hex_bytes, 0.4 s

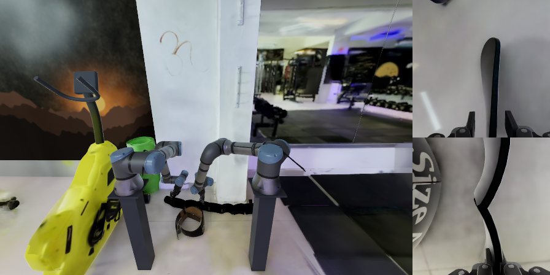R -56 1130 1232, 12 99 -11, 17 9 98, 9. L -375 1133 1313, -46 88 -14, 52 40 76, 37. Camera 1212, -1 34 94, 100 2 0

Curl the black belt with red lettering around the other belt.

800800800800800800FFF7FE7FE808800800800FFE
